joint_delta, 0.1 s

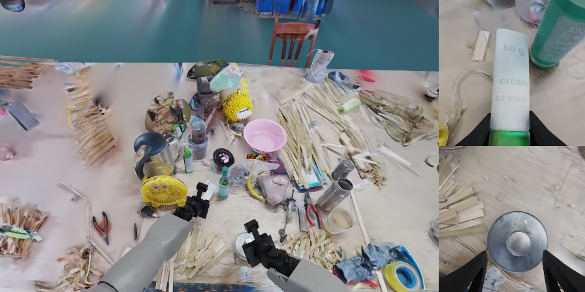R joints 4 -35 49 102 -44 -35 -28, 369 -73 149, 49 23 -84, 43 -90 0, 53. L joints 11 23 -43 -67 34 19 -4, 566 115 72, 61 -29 -74, -38 -92 4, 33. Torso joints -123. Base. Camera 163 60 1009, 61 -2 -79, 0 -100 2

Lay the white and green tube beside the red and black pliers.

R505494495518495492491501 L469513516455511502476490 B500500500
